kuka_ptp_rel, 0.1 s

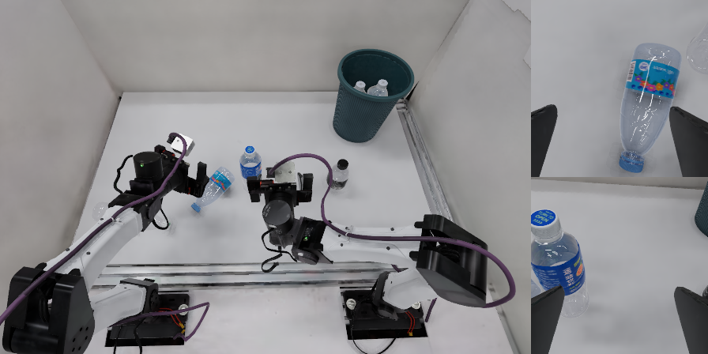R joints 65 86 44 32 66 6, 286 -38 204, 100 -1 -7, 0 -100 7, 93. L joints -12 69 36 3 13 8, 344 208 139, 79 -38 -48, -44 -90 -1, 94. Camera -108 11 854, 52 -2 -86, -2 -100 1

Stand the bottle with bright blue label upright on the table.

R: PTP_REL {A1 -0.86, A2 -1.88, A3 0.06, A4 -2.14, A5 -0.62, A6 0.30}
R: GRIP(93.2)
L: PTP_REL {A1 -0.19, A2 1.54, A3 -0.43, A4 1.66, A5 0.73, A6 0.15}
L: GRIP(94.0)
